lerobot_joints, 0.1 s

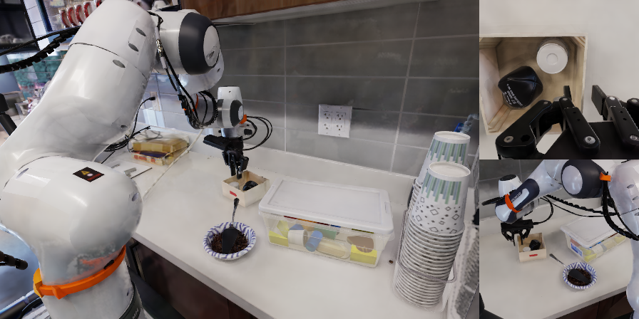R joints 14 43 10 -94 -11 135 37, 624 281 65, -2 -2 -100, 13 99 -2, 32. Camera -51 -382 540, 67 63 -40, 66 -75 -7
{"j1.pos": 13.6, "j2.pos": 43.0, "j3.pos": 9.7, "j4.pos": -94.0, "j5.pos": -10.7, "j6.pos": 135.1, "j7.pos": 36.7, "grip.pos": 36}

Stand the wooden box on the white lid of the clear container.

{"j1.pos": 13.7, "j2.pos": 43.6, "j3.pos": 9.5, "j4.pos": -95.3, "j5.pos": -11.1, "j6.pos": 138.6, "j7.pos": 37.1, "grip.pos": 37}
